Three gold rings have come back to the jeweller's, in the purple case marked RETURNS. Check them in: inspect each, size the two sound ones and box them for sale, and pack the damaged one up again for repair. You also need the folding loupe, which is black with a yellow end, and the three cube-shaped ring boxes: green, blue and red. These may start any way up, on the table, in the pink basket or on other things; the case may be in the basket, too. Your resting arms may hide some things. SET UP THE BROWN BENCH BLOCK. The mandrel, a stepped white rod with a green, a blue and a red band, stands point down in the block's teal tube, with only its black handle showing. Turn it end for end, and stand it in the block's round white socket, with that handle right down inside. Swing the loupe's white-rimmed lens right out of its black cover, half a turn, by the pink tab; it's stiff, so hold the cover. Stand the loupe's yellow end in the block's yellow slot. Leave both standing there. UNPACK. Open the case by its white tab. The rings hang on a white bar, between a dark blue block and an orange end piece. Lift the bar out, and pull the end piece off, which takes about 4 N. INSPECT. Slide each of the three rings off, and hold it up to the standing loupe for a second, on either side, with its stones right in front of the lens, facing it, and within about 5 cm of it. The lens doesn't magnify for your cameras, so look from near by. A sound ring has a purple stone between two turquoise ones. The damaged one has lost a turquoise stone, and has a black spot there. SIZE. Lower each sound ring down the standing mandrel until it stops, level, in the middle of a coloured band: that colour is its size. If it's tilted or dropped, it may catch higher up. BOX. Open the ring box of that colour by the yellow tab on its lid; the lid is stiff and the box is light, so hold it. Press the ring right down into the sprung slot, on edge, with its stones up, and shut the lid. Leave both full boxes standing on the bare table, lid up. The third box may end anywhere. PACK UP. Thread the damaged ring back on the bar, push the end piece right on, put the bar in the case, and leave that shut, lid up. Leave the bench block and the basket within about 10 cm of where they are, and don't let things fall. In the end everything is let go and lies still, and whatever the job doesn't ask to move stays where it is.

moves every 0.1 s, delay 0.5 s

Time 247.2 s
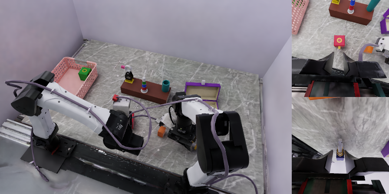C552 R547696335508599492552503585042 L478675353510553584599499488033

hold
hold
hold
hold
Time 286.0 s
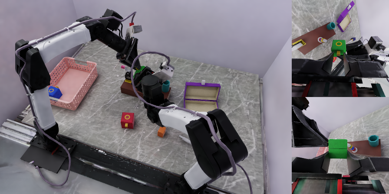C552 R495650398492513599577563498054 L494643402580560495545435439030

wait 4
R498497499506495495490 L500500498
R496493497511490491490 L500502497499503501490
R496494495515486486490 L500503496499504501490
R495495492518482483490 L501504495498505502490
R493497489520479480490 L501506495498505502490
R492497487522478478490 L501506494499506503490
R492498485525476475490 L502507493499507503490
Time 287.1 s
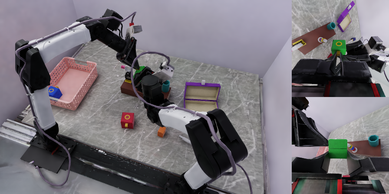C552 R495650398491512599578563499054 L494643402579561495546435439011

R492499483527474473490 L502506492499507503490
R494502482528472471490 L503507492499508503490
R494505480528471469490 L503507491499508503490
R496507479527471468490 L504506490499509503490
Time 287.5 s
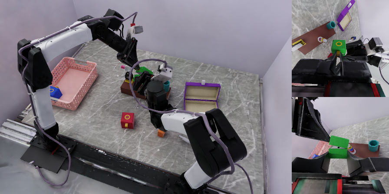C552 R495652396479504598585551516054 L494644402578562492545435439012

R497510478527471468490 L504506489499509503490
R498511479525472469490 L504505489499509503490
R499514480523473470490 L503506490499508503490
R500514481520475473490 L503505490499508503490
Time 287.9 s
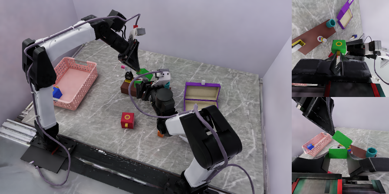C552 R495656393459495591588526540054 L494645402576564488544436437011

R501515482518477475490 L503505490499508502490
R502513485515480478490 L503504491500507502490
R503511488513483481490 L503504492500506501490
R503508492511486484490 L503502494500505501490
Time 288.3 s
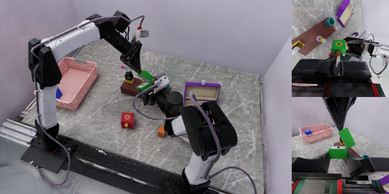C552 R497661390438493578579493561054 L496647401573566484542437435011

R504505495510488486490 L503501496500505500490
R503503496507491490490 L502500497500504500490
R501502495505493493490 L501500496500503500490
R499502495503495496490 L500500496
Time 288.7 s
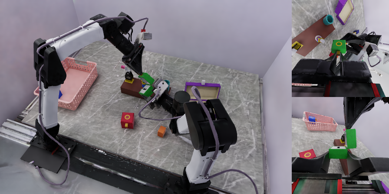C552 R499665387424498565562467571054 L497649399570568479540438433011

R499501495502496498490 L501499496
R500500496501497499490 L501499497
R500500496 L501499497
R500500497 L501499498
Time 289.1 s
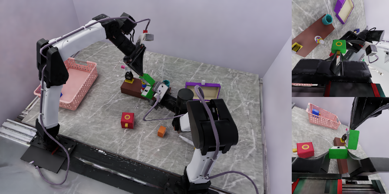C552 R500666387419502558551454573054 L497649399569569478539438432011

R500500497 L501498498
R500500498 L501498498
L501499499
hold
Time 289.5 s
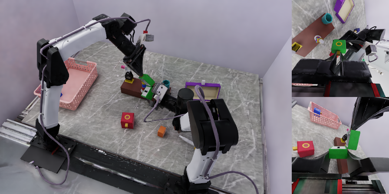C552 R500667386418503556548452573054 L497650398569569477539438432011

hold
hold
R499500499499500500522
R499499499499500500522
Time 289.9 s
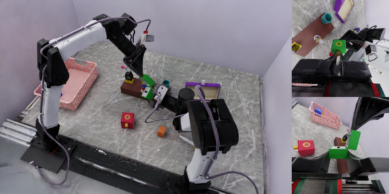C552 R500667386417503555547451574054 L497650398568569477539438432011

R499499499499500500521
hold
R502500502 L499499503
R502500502 L499500504499497501490
R502500502 L499500503499497501490
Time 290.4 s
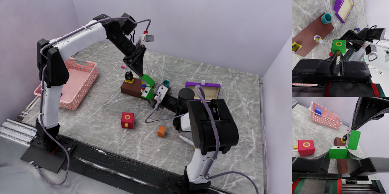C552 R500667386416503555546451574063 L497650397568569476538438431011

R511501495500501500500 L499500503
R520501488501500499500 L499500502
R529502482 L485504500494489511490
R532504477500500499500 L470509497490480521490
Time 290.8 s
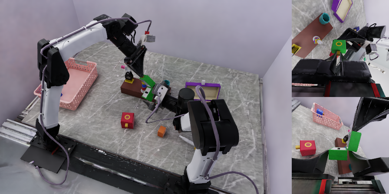C552 R500666385416503553545451575074 L498649397569568475535439429011

R519506480 L454513494486471531490
R508506486 L440515491485467538490
R500505492 L432517488486465541490
R499507493 L429515485488464541490
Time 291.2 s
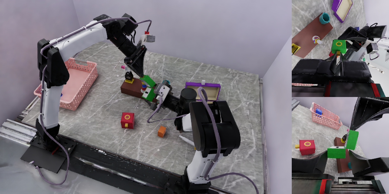C552 R504665385417503555547451573074 L498649396569568475537438431011

R499507494 L428516483491464540490
R499507495 L427520483493465539490
R500505497 L428527484495466538490
R501503499 L429533485496468538490
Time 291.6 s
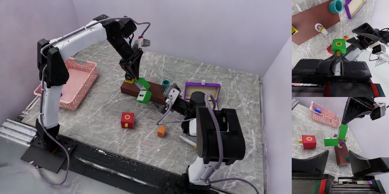C552 R510664381418502556548451573074 L490654396556580479564442450011

L444533488498477530490
L457531491499485521490
L470527494501493514490
L479523497502497508490
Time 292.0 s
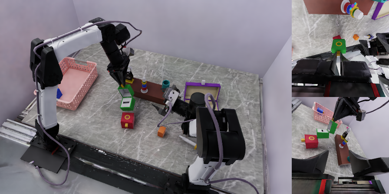C552 R510666379416503555546451574074 L474661391531593482592466481011

L484518499503499505490
L485518499503499505490
L485512499503499505490
L486505500503500505490
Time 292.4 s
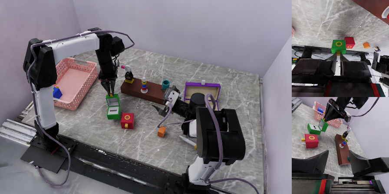C552 R510666379416503554546451574074 L461672387510597480599490503011

L486500500503500504490
L486499500502500505490
L485499499502500505490
L486499499502500505490
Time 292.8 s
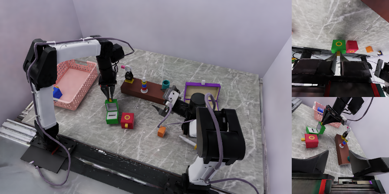C552 R510666379416503554546451574074 L460679386508597479600493505011

L486498499502500504490
L488498499502500504490
L492499499501501503490
L496499499
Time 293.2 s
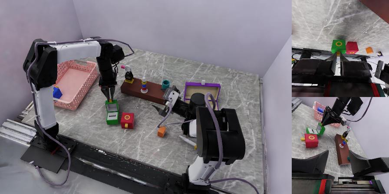C552 R510666379416503554546451574074 L460680386508598480600493505011

L499499498
L499499497
L499499497
L500499497
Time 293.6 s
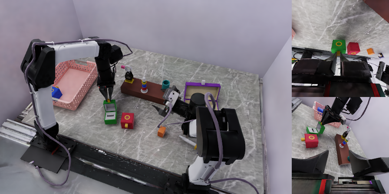C552 R510666379416503554546451574074 L457680387506598482600495506012

L501499498
L501500498
L502500499
L502500499
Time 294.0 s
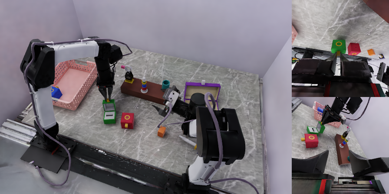C552 R510666379416503554546451574074 L456680387505598483600496506012

L502500499
L502500499
L502500499
hold
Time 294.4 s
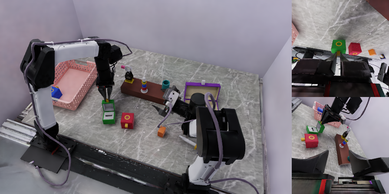C552 R510666379416503554546451574074 L456680387504598482600497505012

hold
hold
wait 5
R501501516493513507467 L500500501500499500522
R502502531486527514467 L500500501500499500522
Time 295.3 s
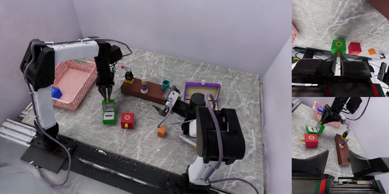C552 R510666379416503554546451574074 L456680387504598482600497505012

R498507541479536520476 L498492501500500501520
R494510545476540524500 L496484502
R491506546478539523500 L497476504
R489500548481537522500 L499472509502500500500
R486494544485531520500 L499478508
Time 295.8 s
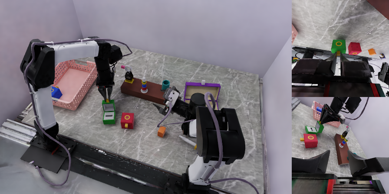C552 R510667381419503558550453573054 L456680386505598482600496505021

R485495539486527518500 L496488505
R493497527490520513500 L495495502
R500498517493514509500 L495498502
R504497509497509505500 L497498504
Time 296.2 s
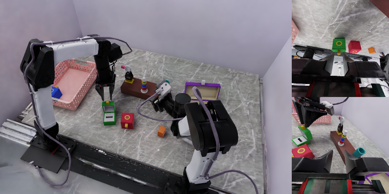C552 R505672389435508576573477564042 L456677386504598481600497505032

R502494507499505504500 L497498504
R500492507500503503500 L498498504
R499491506501502503500 L498499504
R498491505502502502500 L499500503
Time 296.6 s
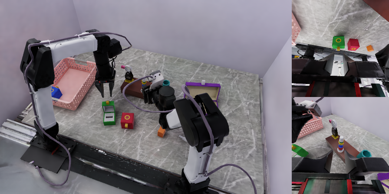C552 R499672400454511588588496547042 L457672387505598482600496505032

R498493504 L499501502
R499496502
R497496501
R497498500
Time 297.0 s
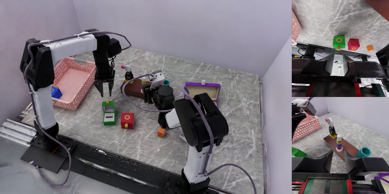C552 R500673401459513590591500541042 L456672387505598482600496505032

R497498499
R499498500
hold
hold
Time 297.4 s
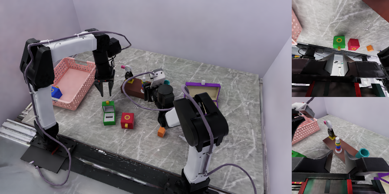C552 R501672402461512591592501539042 L456672388505598482600496505032

R496499506500498500500
R493500512
R490501515500497501500
R493504509
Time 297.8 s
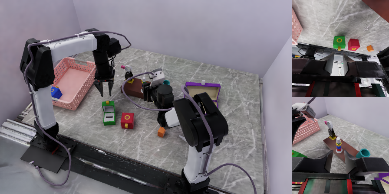C552 R500672402461512591592501539042 L456672388504598482600496505032

R494506506
R494504505
R493501507
R493502507
R493504506
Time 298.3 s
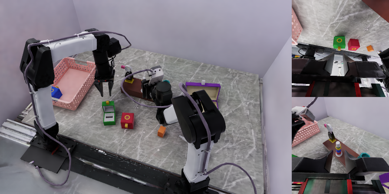C552 R499671406461510591592501539042 L456672388504598482600496505032

R493506505498498500500
R494507502498498500500
R495506500497498499500
R497505498498498500500
